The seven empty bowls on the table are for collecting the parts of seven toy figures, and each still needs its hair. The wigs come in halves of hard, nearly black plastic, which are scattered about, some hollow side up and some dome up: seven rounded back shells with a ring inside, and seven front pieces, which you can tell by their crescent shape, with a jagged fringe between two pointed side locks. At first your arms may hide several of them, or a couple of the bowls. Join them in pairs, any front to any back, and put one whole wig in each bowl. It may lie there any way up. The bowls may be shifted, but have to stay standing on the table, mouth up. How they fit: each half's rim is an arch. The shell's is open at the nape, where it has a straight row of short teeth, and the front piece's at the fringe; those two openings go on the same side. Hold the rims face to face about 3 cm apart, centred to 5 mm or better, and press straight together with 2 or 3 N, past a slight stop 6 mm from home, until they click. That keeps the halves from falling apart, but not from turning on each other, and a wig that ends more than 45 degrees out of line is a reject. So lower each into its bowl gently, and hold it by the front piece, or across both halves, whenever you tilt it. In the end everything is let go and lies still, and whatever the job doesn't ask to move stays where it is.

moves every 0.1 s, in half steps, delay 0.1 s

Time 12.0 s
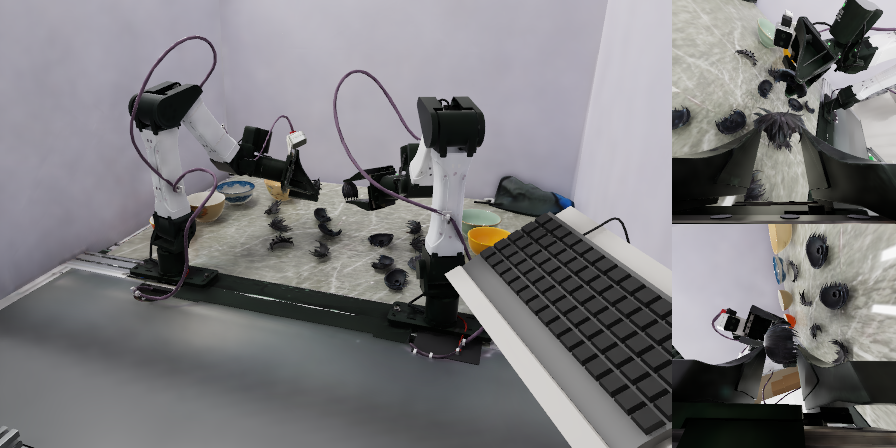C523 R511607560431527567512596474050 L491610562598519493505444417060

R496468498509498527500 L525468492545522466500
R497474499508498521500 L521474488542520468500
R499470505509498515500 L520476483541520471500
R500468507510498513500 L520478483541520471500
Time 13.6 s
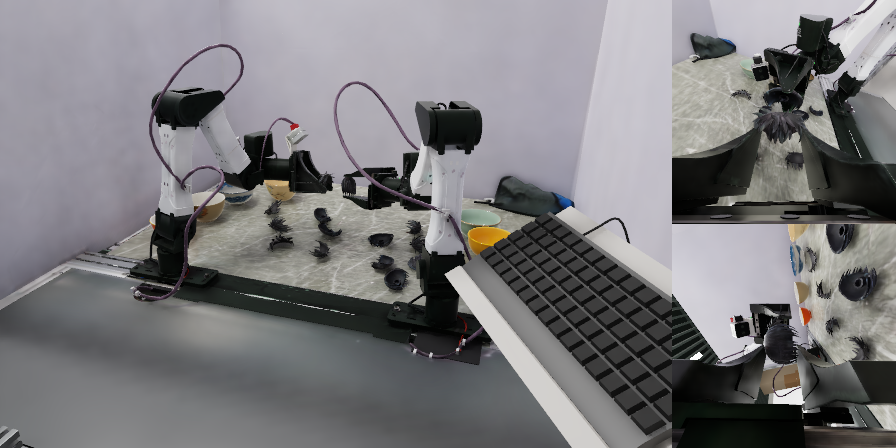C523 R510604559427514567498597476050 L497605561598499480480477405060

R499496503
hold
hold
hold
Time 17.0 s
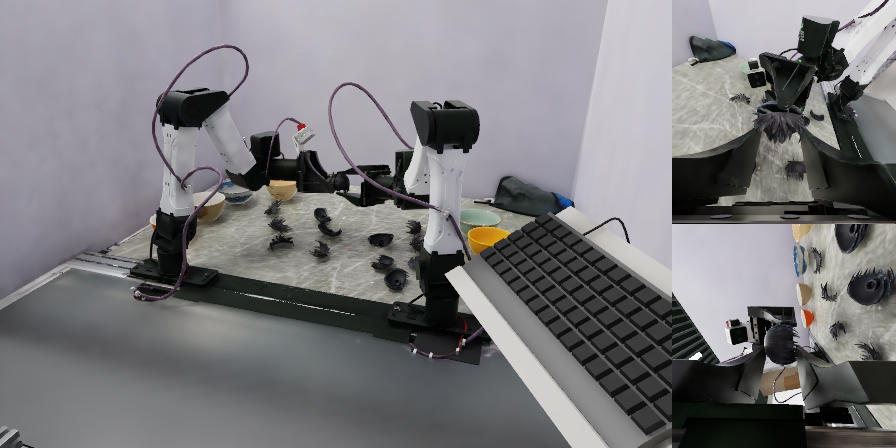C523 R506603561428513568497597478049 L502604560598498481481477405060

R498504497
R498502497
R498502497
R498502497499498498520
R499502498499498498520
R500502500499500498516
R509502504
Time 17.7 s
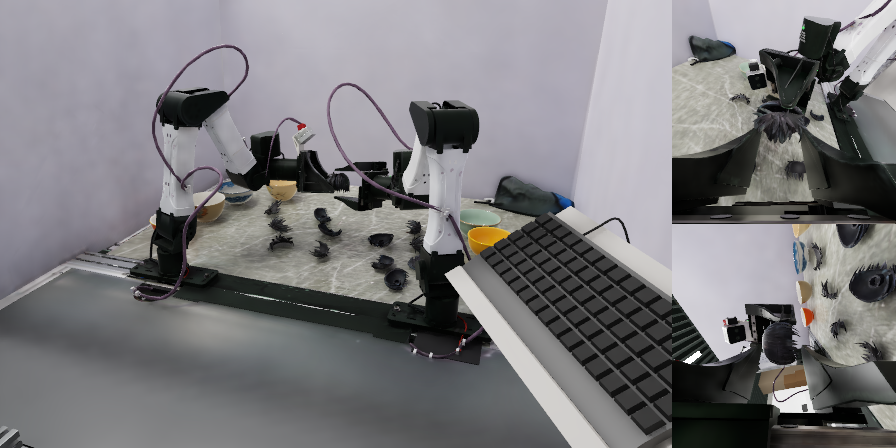C523 R505603560427513567497597478068 L502604560598498481481477405060

R511504503
R508504502
R505504501
R505502501
R505500501
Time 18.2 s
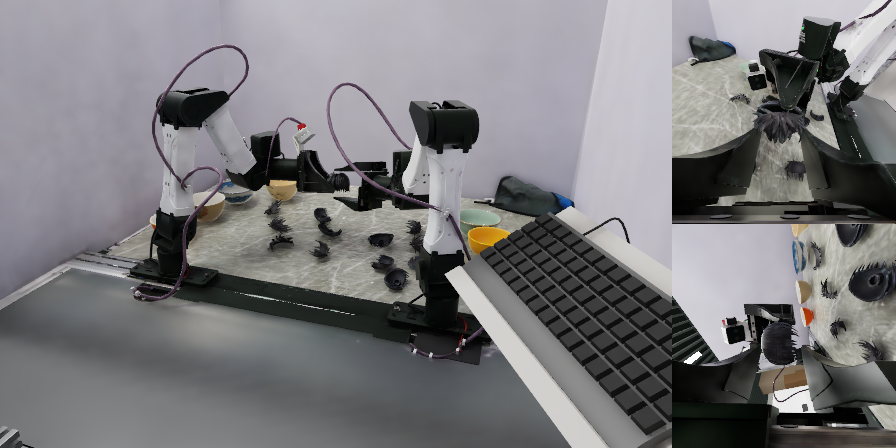C523 R505603560427514567497597477068 L502604560598498481481477405060

R513498495 L497500499
R519496484
R536492467 L489500502
R549488445 L480500502
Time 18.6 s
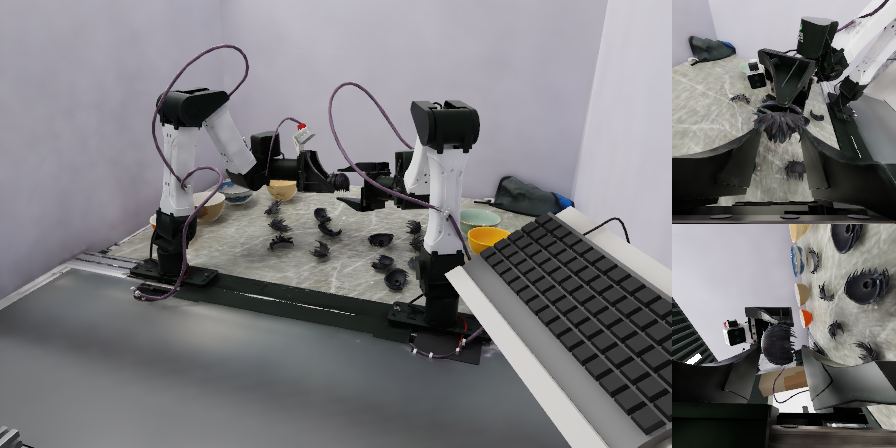C523 R507603561428514568498597477068 L502604560598498480480477405060

R551494444502498492510 L462500506498492504500
R544502453504496484510 L444500508492484507500
R530514475505496474508 L423500511487472513500
R522528487504496467500 L415498509482464517500
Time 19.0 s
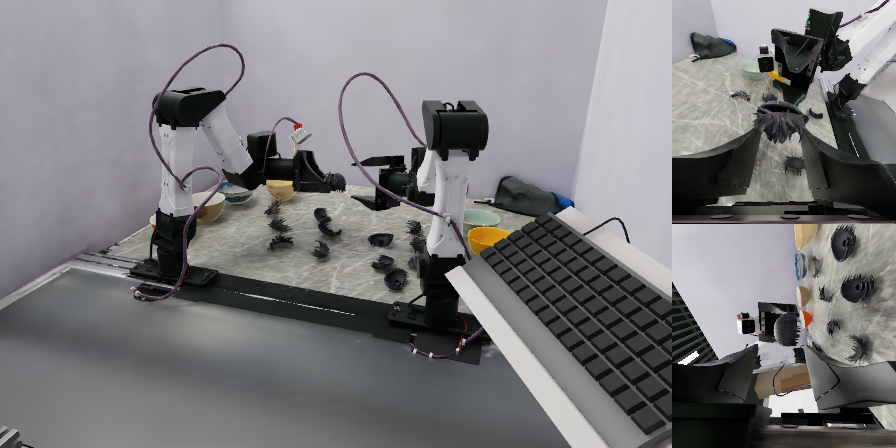C523 R516600556430514571501598482077 L498604560598499483483475405060

R520534498504496463500 L413502510477456521500
R520526507506496459500 L413514515475452524500
R523516512509496457500 L412528517471448529500
R524516513509496457500 L412538520467448531500
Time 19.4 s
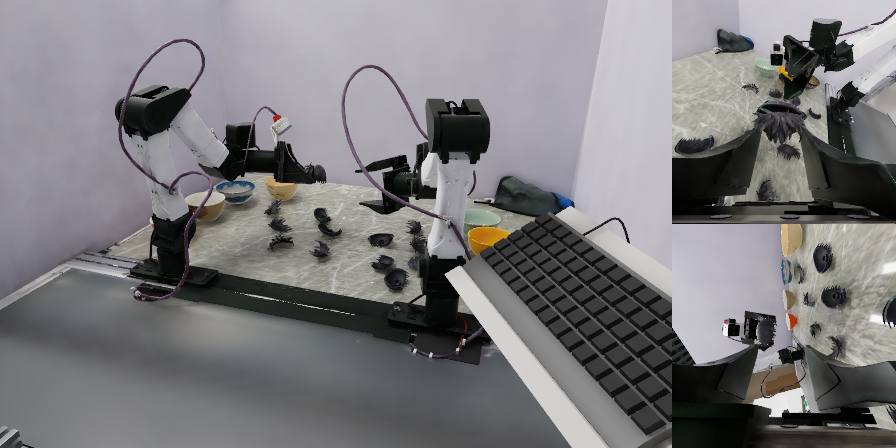C523 R519603556433524570517597483078 L486599561600503499500469405060

R526520512508496455500 L411544518467448534500
R528524511507496454500 L407550516465448535500
R528526511506494452500 L405558512463450536500
R528528511505494453500 L404560511461450537500
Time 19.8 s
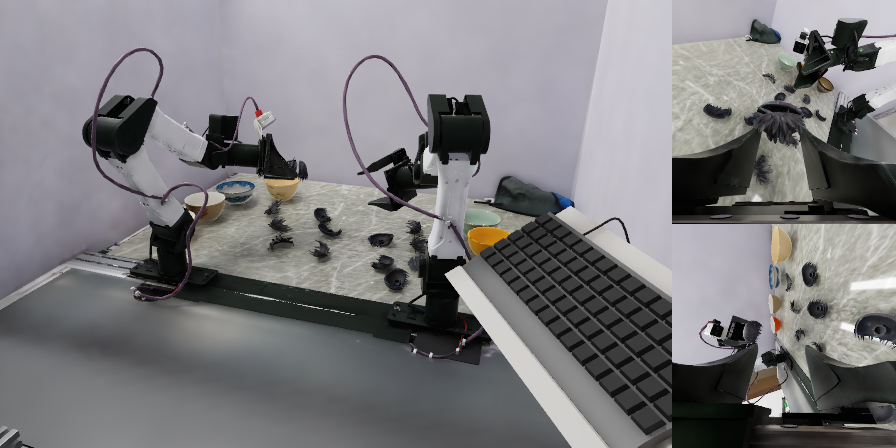C523 R523605559437534570537592489078 L474597563597515522526460412060

R529530513505492453500 L406556510461452537500
R529534513502490452500 L406548510463454536500
R530540512502488452500 L407532511468456536500
R530544512499488452500 L407524511472456535500
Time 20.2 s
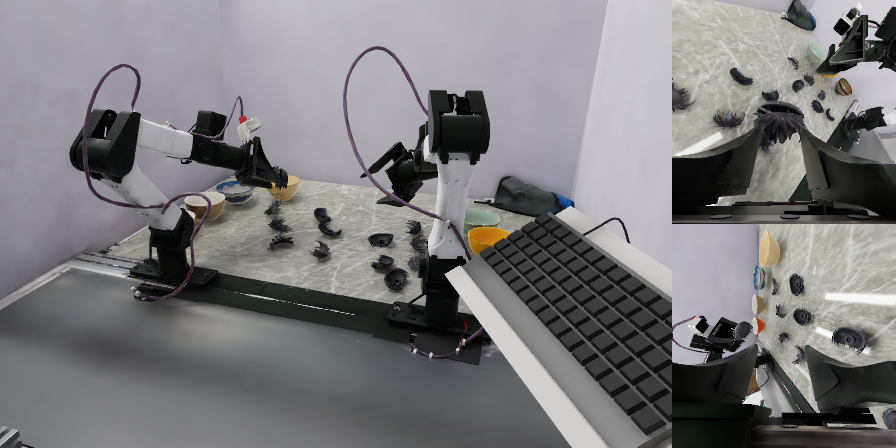C523 R526605562441542570554584495078 L463602564588531536548452426060

R528546509497486453500 L407522509472458535500
R529544510497484453500 L405524505469460535500
R529542510496482454500 L404522504469462535500
R527542510495480452500 L403522502469462535500
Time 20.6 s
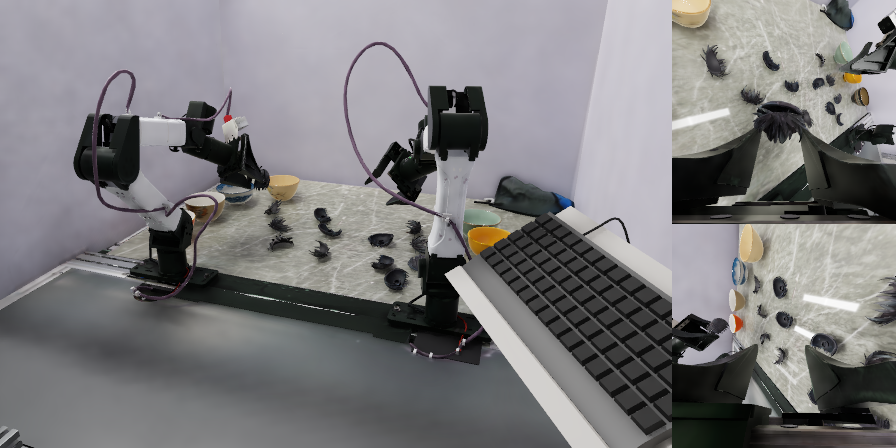C523 R530608565447552567571570501078 L451603567573548548568452445060

R526542508495478452500 L407524500467466534500
R525542506493476453500 L406524498465466535500
R525540503493474453500 L406522498465468535500
R523540503491472454500 L405520496465470535500
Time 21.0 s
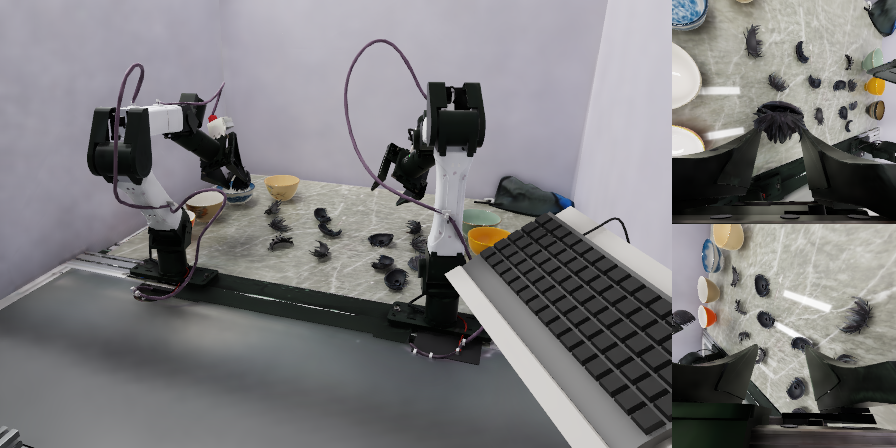C523 R535612568455564563585551509078 L436604569554567552584456469060

R520540502491470454500 L405518494464472533500
R520540502489468455500 L404518492464472533500
R521540504489466455500 L406516491461474532500
R523540503488464456500 L405516489461476532500
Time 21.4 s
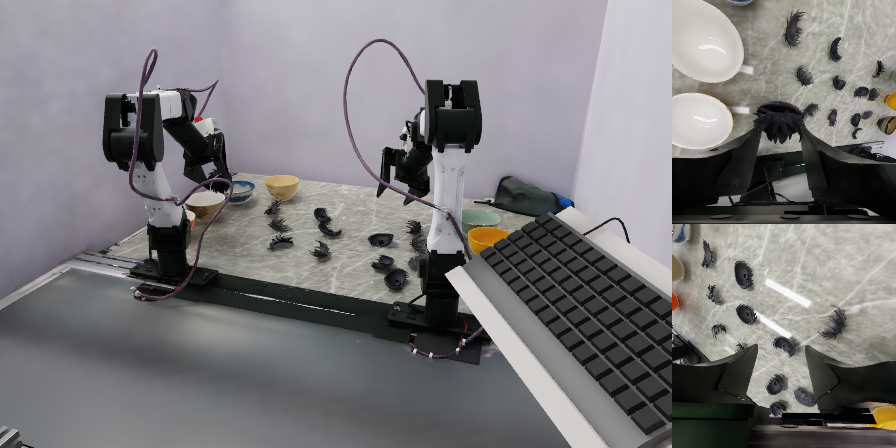C523 R539615571462573556592533520078 L424606570536581546593465489060

R522540501486464457500 L405514489460478531500
R521538499487462459500 L406514486459478529500
R520538498485460460500 L409516484458480527500
R520538498484460461500 L414516484456482528500
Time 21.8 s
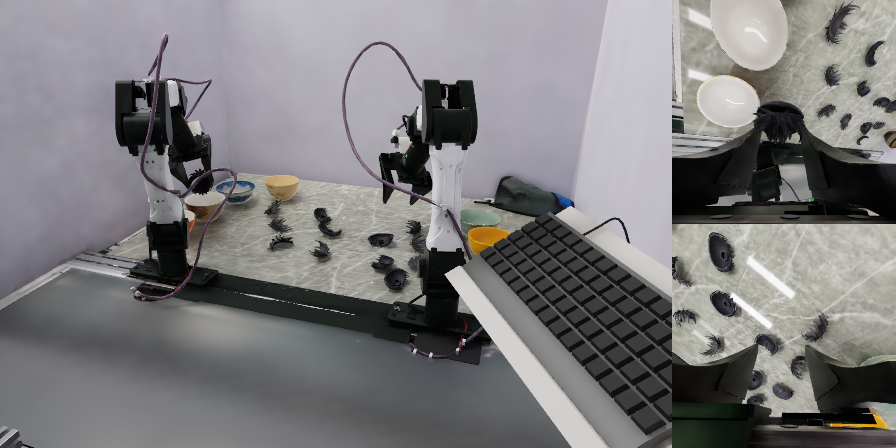C523 R542618574468582548593515535078 L411607571520592535597476507060

R520536498482458462500 L422522482455484527500
R519536496482456462500 L425524480454484525500
R516536492480454463500 L430524476455484522500
R515536491478454464500 L435522476457486521500
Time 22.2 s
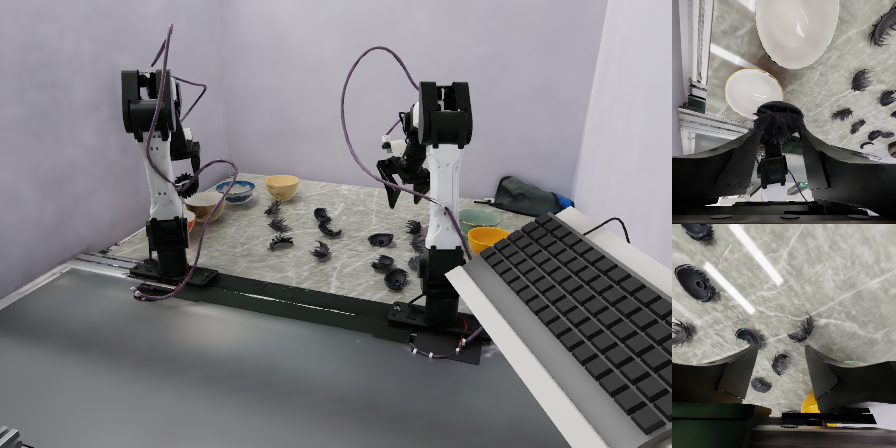C523 R546621576474588541587503549078 L402609572510598520598487517060

R513534490477454465500 L449514477465488516500
R513534490477452465500 L461508477473492514500
R513534487476452468500 L474502476482494509500
R515534486474450469500 L481498476488496507500
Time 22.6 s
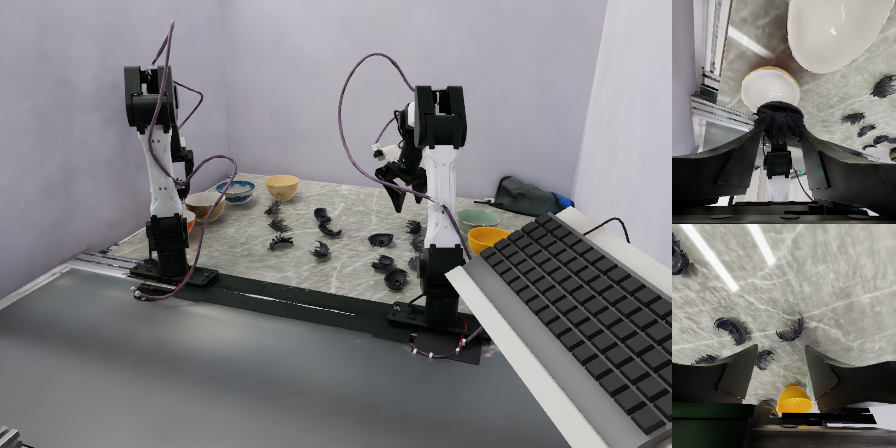C523 R548624578481593531574493566078 L396613572503600505597496523060

R515534486473450470500 L487498478489496504500
R516534488471448471500 L488498479489496504500
R512532486470450474500 L488498479490496503500
R510530482470452476500 L489498481490496503500
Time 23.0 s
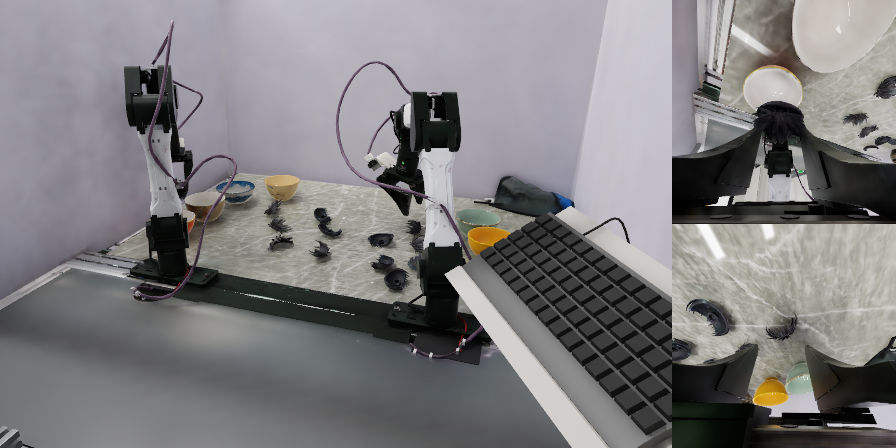C523 R552627581490597520554489584078 L395613572501600503597498524060

R508526479473460481500 L491498485492496502500
R507526477474462483500 L494498490494498501500
R507524477474462483500 L497500495
R504524479475468485500
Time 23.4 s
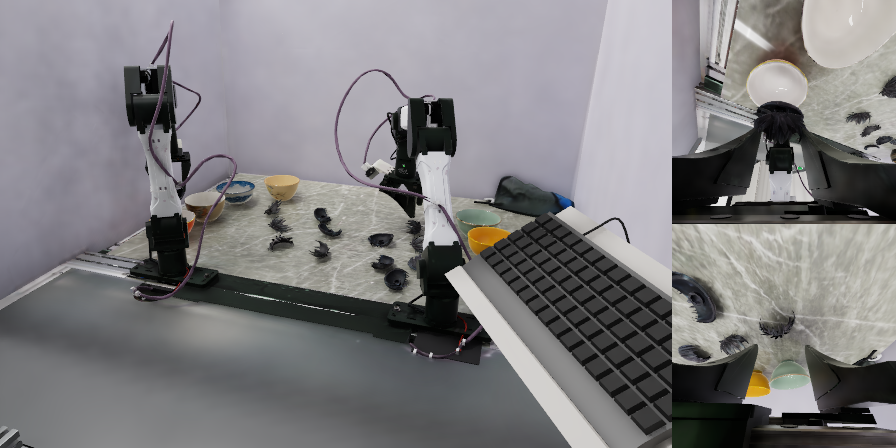C523 R554629581495599511536492593078 L393612570500600500597500525060

R501522478477474488500
R498520478479478492500
R497518476481486492500
R496516477485490495500
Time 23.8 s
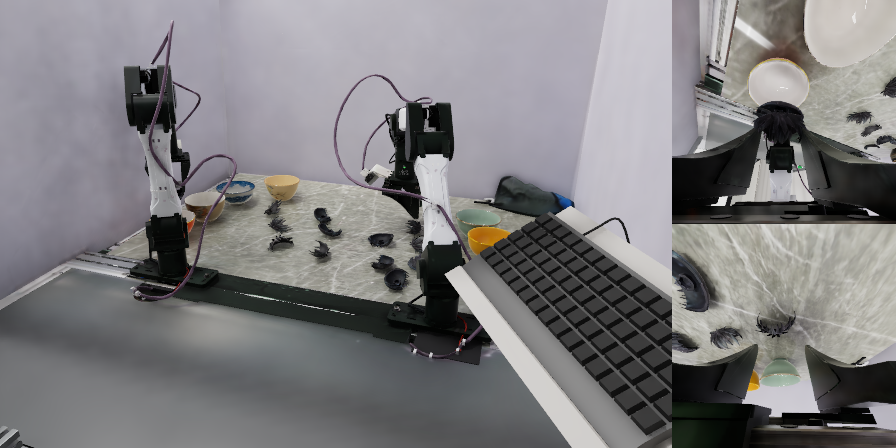C523 R555630582498600506524495597078 L393612569500600499597500526060

R493516476486494497500
R491516477486496497500
R491516477486498497500
R492516479487498498500
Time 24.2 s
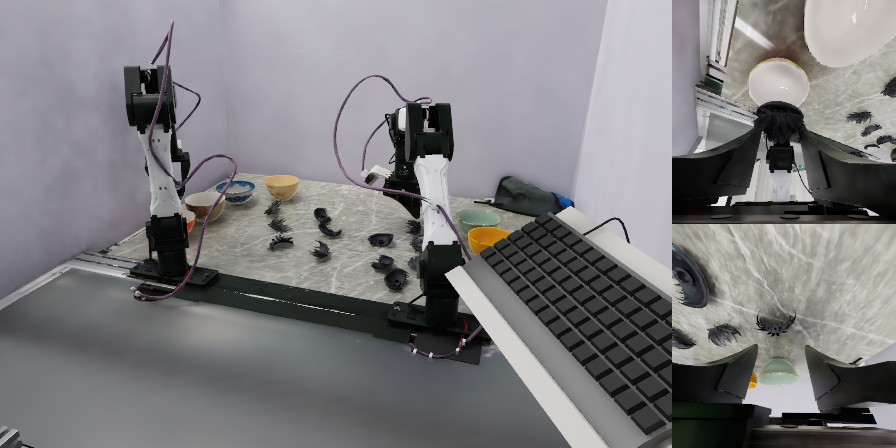C523 R555631581499600504521496598078 L393612569500600499597500526060

R496512486492500498500
R500504493
hold
hold
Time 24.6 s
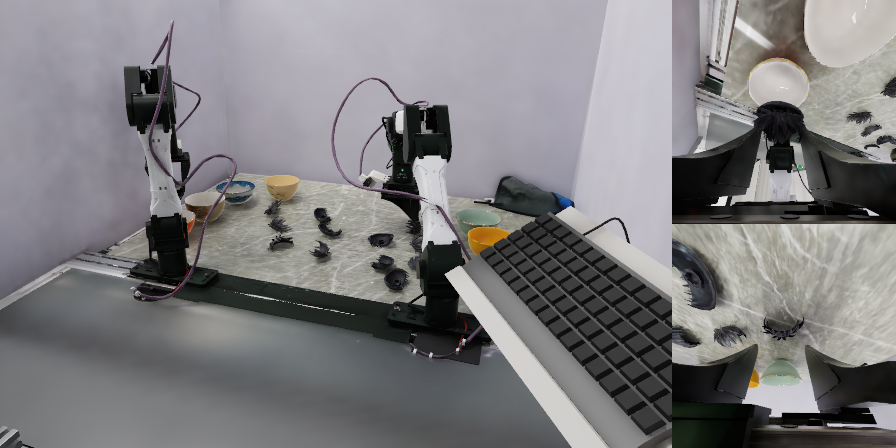C523 R554632579500600500520500598078 L393612569500600499597500526060

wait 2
R500510500501504502500 L500512500
R501520502 L500522500
R500542500501508502500 L497552499
R501562502500510500500 L497582495500498500500
R499554503501508502500 L498574492
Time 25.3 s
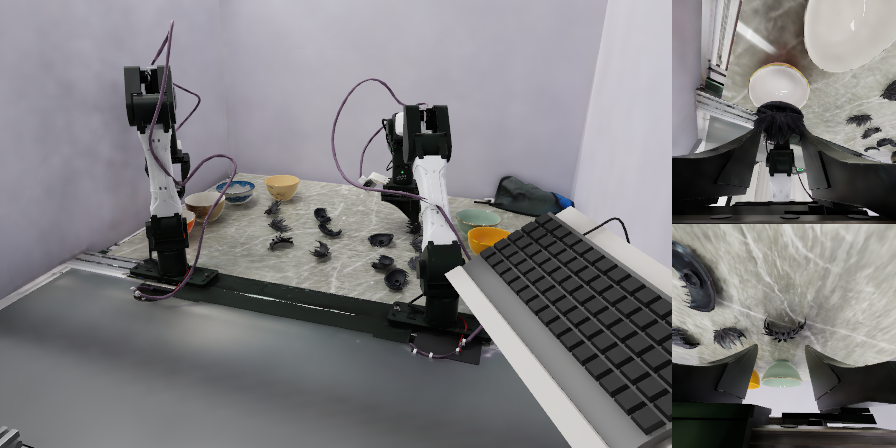C523 R554635579501600499521501598078 L393615570499600500597500526060

R501546509503506501500 L496574498
R501540509503506501500 L494572506
R501532506 L497570502
R501530502 L498564497
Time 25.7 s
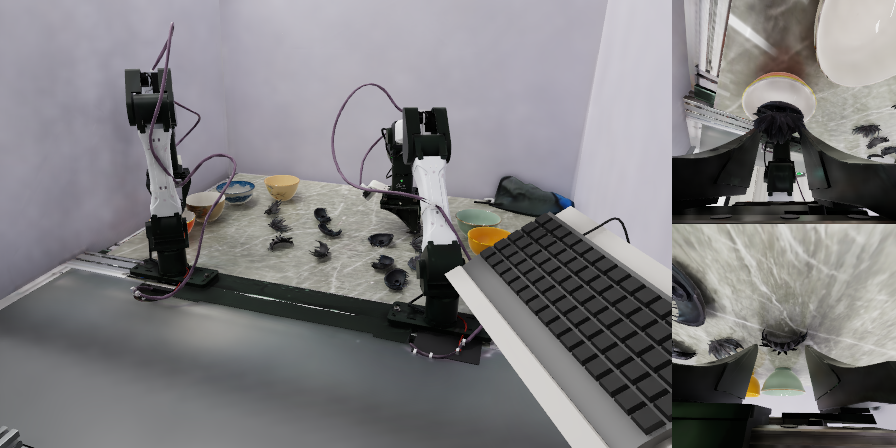C523 R554640579501600499523501597078 L392625569500600500596500527060

R502524499501504502494 L500544500
R500518500501502502494 L499530498
R500516500501502502488 L500520496500500500514
R501510502501502502488 L502518492497500499510
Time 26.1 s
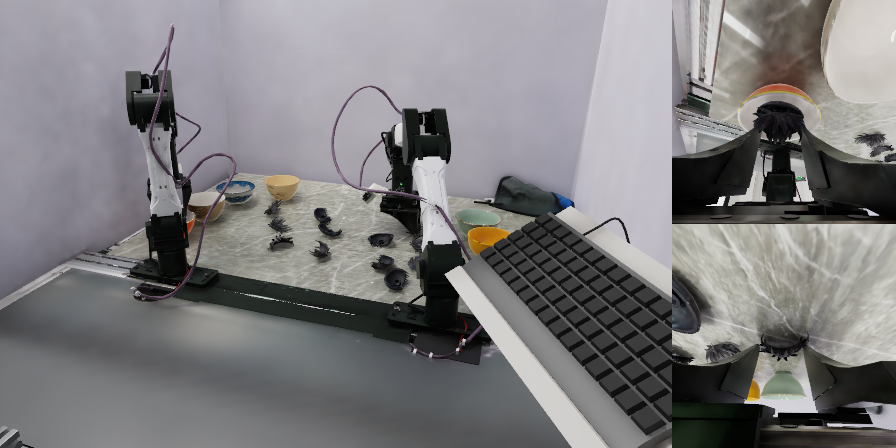C523 R554642579501600499523501597072 L392630570499600501596500528061

R503510501500502500488 L502516487496500500508
R502510499500502500488 L503516486
R500508500500502500488 L503514486
R501508497498502501488 L503512486
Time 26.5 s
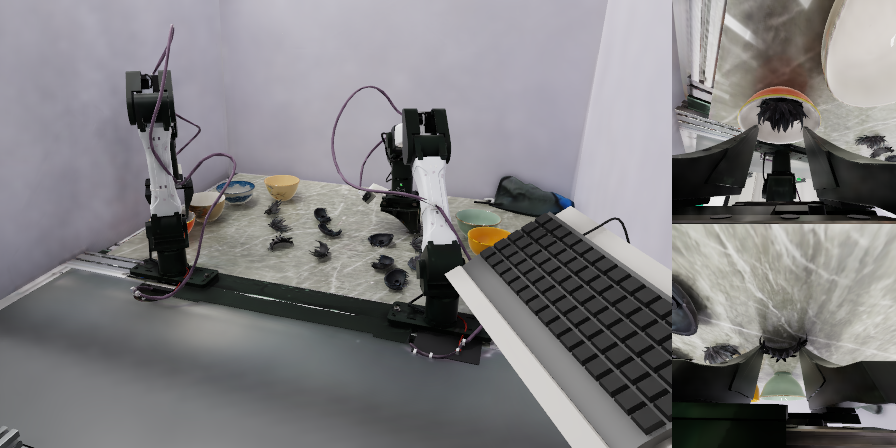C523 R554642579501600500523500597058 L392631571499600502596500528071

R501506497498502501494 L502506492
R499506498500500500494 L501502497
R499506498500500500494 L500492500
R499506498498500501504 L500484500
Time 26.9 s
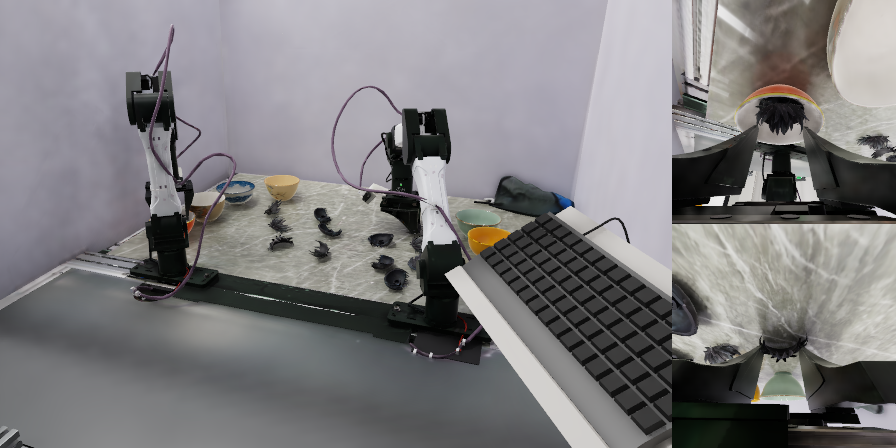C523 R554642579501600500524500597058 L392632569500600500596500528071

R499492498 L503456501
R499478498 L505430501
R494452485 L526416520503508501500
R487426475500502500500 L545412536508512502500
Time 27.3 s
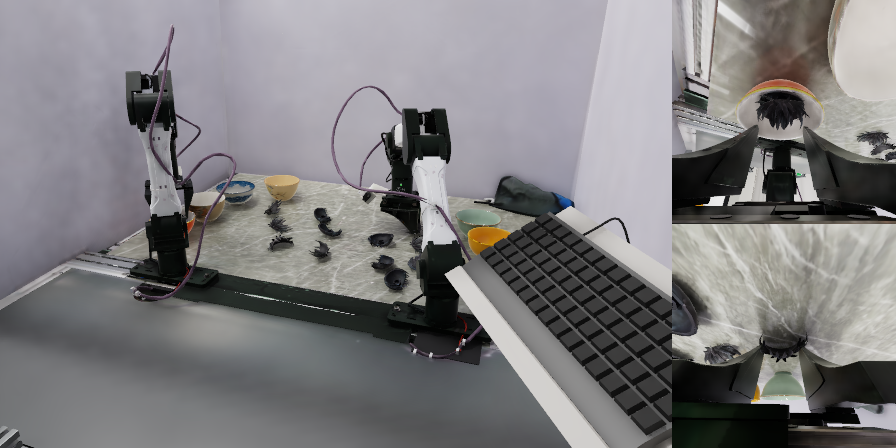C523 R554642579501600500524500597057 L392629569500600498596501528071

R475420454 L568434543511518503500
R470414434501504502504 L580456545511518503500
R459410424505504501500 L580472548511516503500
R465420446508504502500 L557478541508510502500
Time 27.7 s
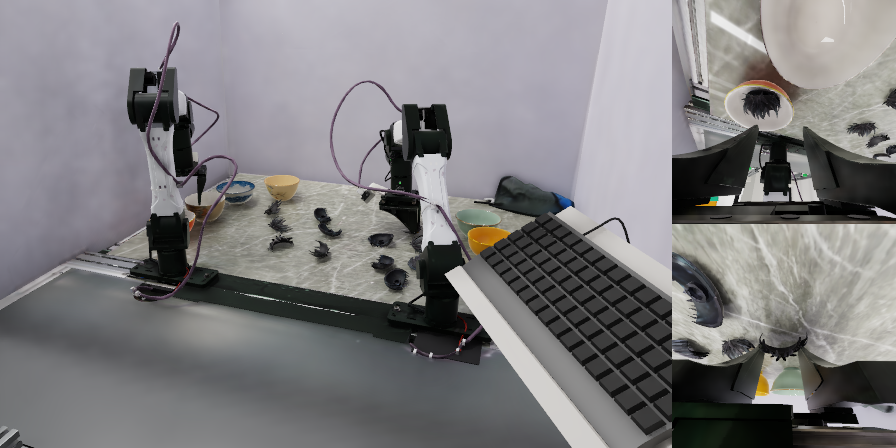C523 R552639572501600496526504597055 L402623575499600502599501517071

R465434446508506502500 L555484549510508501500
R464446440508506502500 L559492556511510503500
R459452424507506503500 L571494565514512501500
R462450444509504504500 L565492562514512501500
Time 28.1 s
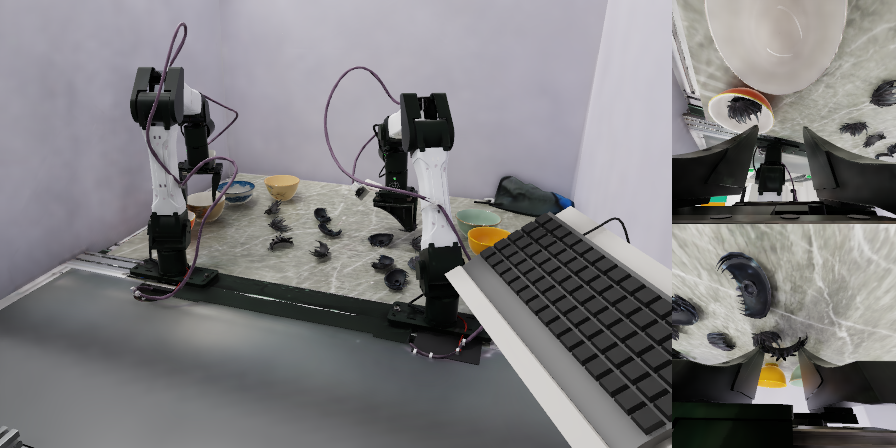C523 R548634563502600495528504596055 L409623579498600503599502511071

R460444452514506503500 L564492564516512500500
R460450449514508503500 L565490566518512499500
R458456430509508504500 L575492574519514500500
R461456442509506504500 L566492563518512499500
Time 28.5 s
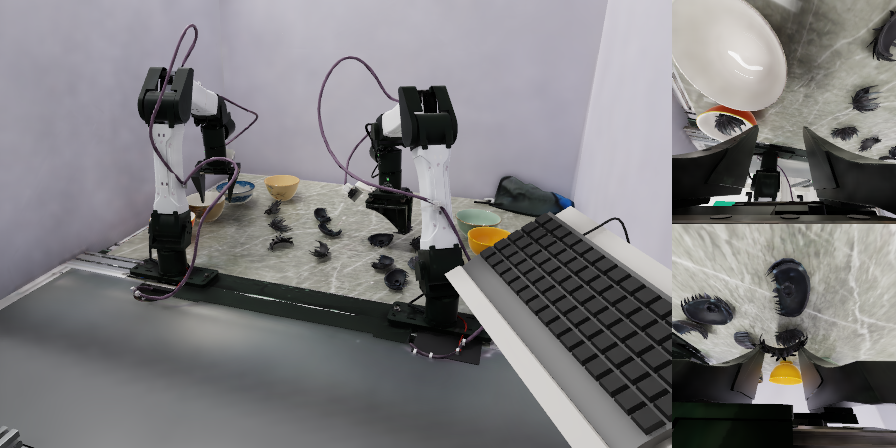C523 R543630551502600495530504595055 L420625586498600506600502500071

R461458446512506504500 L569492566518512499500
R463464445512508504500 L568492567517512497500
R462472432508508505500 L577492575519516496500
R467472448508506505500 L567492565517514497500
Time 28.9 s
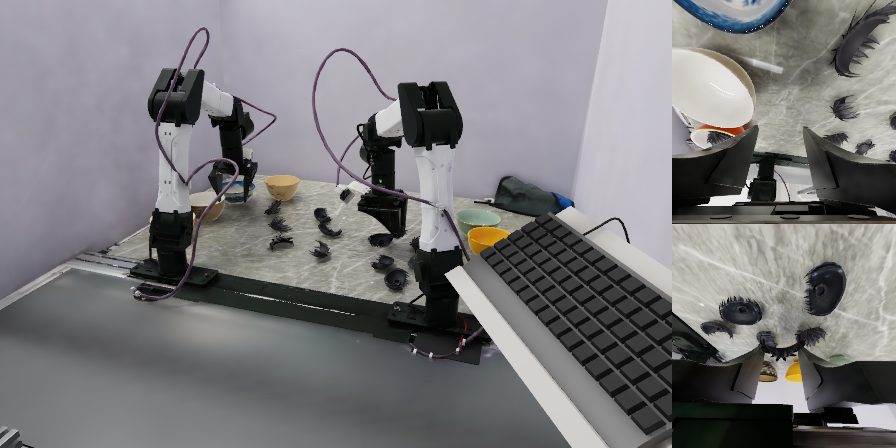C523 R537628540503600496532503595055 L430626593498599511600502492071

R467480457509508504500 L572494562517514497500
R468490458508508505500 L570494563519516496500
R470496453508508505500 L576496569519516496500
R474492464508506505500 L565494559518514494500
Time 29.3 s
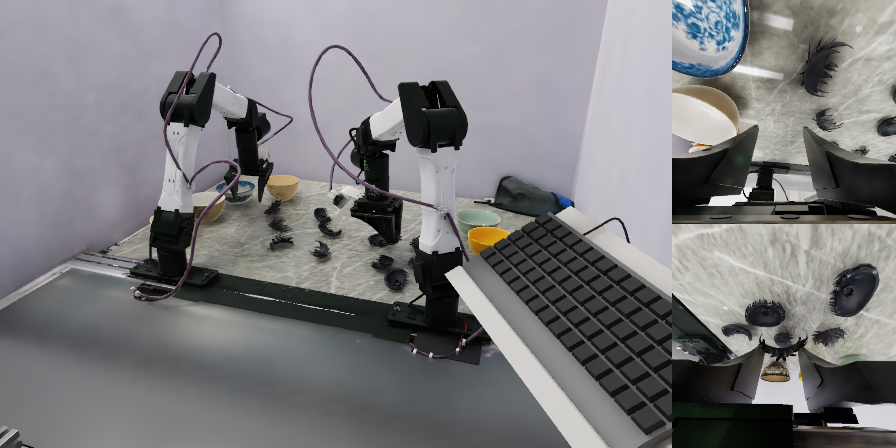C523 R533628531503600496534503594055 L439629600500599514599502484071

R480486482510506506500 L557496552516514495500
R483482494510504506500 L547494547516514495500
R485484498509504507500 L547492547515514494500
R486484497508502505500 L543492544515514494500
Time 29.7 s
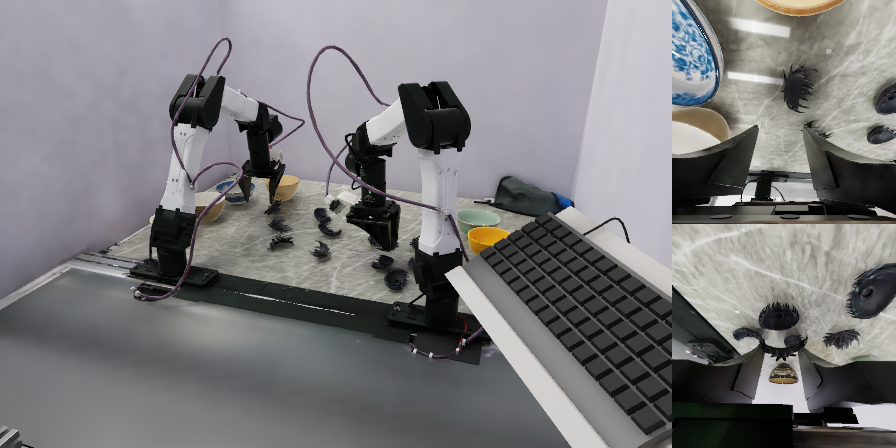C523 R531630527503600496537502593055 L446631605502598517598502479071

R489484497508500505500 L542490540513514495500
R489482497508500505500 L538488536513512495500
R490480499508500505500 L534486533511512496500
R491478501508498505500 L530486531511510496500
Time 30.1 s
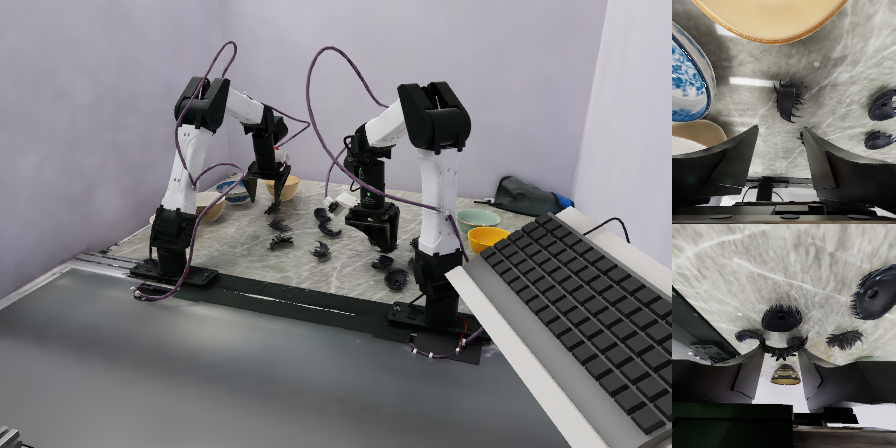C523 R531630526503600496538502592055 L450633608503598519597502475071

R492478502508498505500 L530486531511510496500
R492480502508498505500 L533486532511512496500
R492480502508498505500 L532486530510512494500
R492480502508498505500 L528484528510510494500
